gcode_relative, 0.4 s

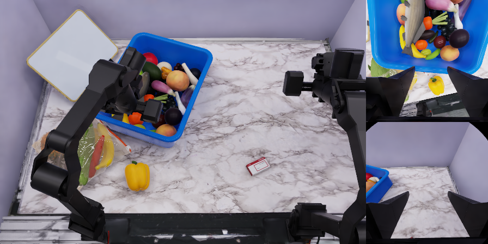R 354 -314 281, 78 -3 -63, -4 -100 0, 86. L 294 189 176, 16 -5 -99, -25 -97 1, 68. Camera -165 41 948, 49 0 -87, 1 -100 0

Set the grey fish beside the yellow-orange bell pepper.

T2 G91 G1 X108.1 Y0.6 Z-15.5 A4.2 B-1.4 C-7.3 S68.8
